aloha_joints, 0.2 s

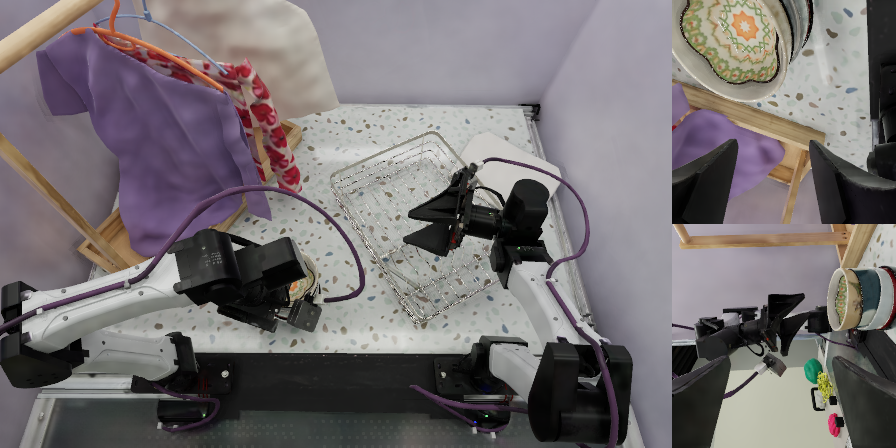R joints -3 61 30 21 -77 80, 218 -138 264, 27 96 -5, -3 -4 -100, 86. L joints -70 68 70 -81 -13 41, 119 150 209, 27 -11 -96, -90 32 -29, 60. Camera -164 0 952, 48 0 -87, 0 -100 0
[-1.228, 1.185, 1.229, -1.406, -0.222, 0.709, 0.69, -0.049, 1.063, 0.516, 0.366, -1.339, 1.405, 0.99]

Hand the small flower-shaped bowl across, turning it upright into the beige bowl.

[-1.225, 1.182, 1.240, -1.416, -0.208, 0.711, 0.70, -0.049, 1.063, 0.516, 0.366, -1.339, 1.405, 1.00]
